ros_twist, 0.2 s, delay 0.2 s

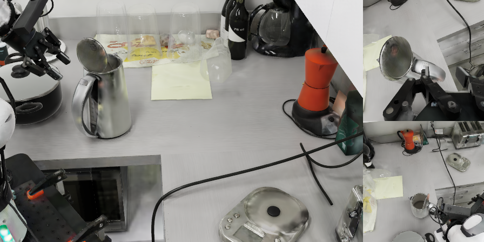R 325 231 284, 55 -36 -75, -76 -58 -28, 55. Camera -119 -788 911, 51 62 -60, 77 -64 0

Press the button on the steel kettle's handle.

twist: {linear: {x: -0.003, y: -0.002, z: -0.001}, angular: {x: -0.02, y: 0.02, z: 0.01}}
gripper: {position: 0.087}
